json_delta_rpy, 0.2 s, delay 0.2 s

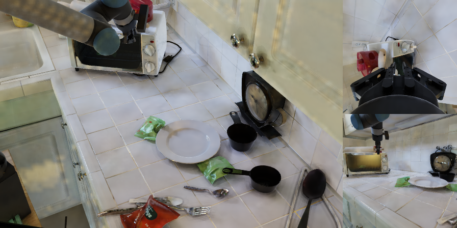R 660 -24 210, 54 30 -79, -69 -37 -62, 22. Camera -287 -983 903, 60 50 -62, 63 -78 -1

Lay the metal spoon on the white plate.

{"arm": {"position": {"x": 0.4, "y": -0.2, "z": 0.1}}}
